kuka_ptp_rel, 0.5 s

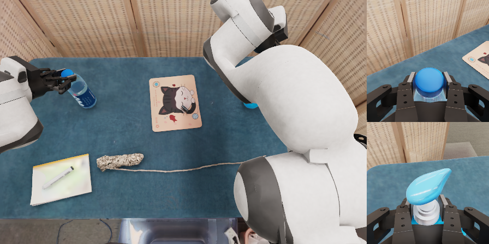R joints 16 40 -8 -74 -41 99 69, 710 -298 263, -4 -73 -68, -100 5 0, 34. L joints 40 13 -18 -126 -89 145 81, 619 420 221, 73 -36 -58, -44 -90 0, 36. Camera 206 -7 868, 39 2 -92, 8 -100 1

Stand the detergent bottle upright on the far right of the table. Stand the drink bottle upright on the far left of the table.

R: PTP_REL {A1 -0.02, A2 0.19, A3 0.03, A4 0.32, A5 0.01, A6 -0.15, A7 -0.08}
R: GRIP(0.0)
L: GRIP(0.0)
